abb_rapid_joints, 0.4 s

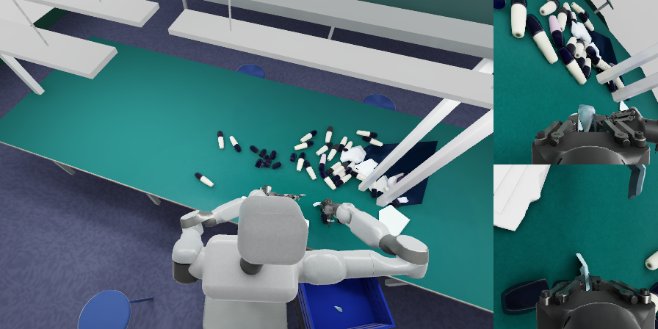R joints 40 3 -116 101 6 -7 -17, 421 -431 43, 46 13 -88, 89 1 46, 9. L joints 25 -78 40 -79 -94 20 -11, 435 -286 124, 28 -87 -40, -36 -48 80, 23. Camera -115 21 1454, 49 0 -87, 3 -100 1
T_ROB_R: MoveAbsJ [40.4,3.3,-116.2,100.8,5.7,-7.4,-17.5], vmax, fine, tool0;
T_ROB_R: g_MoveTo 9.3;
T_ROB_L: MoveAbsJ [25.2,-78.0,40.4,-79.4,-94.2,20.0,-10.7], vmax, fine, tool0;
T_ROB_L: g_MoveTo 23.1;

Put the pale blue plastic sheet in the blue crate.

T_ROB_R: MoveAbsJ [41.7,0.9,-115.3,102.3,3.9,-7.6,-19.8], vmax, fine, tool0;
T_ROB_R: g_MoveTo 0.0;
T_ROB_L: g_MoveTo 0.0;
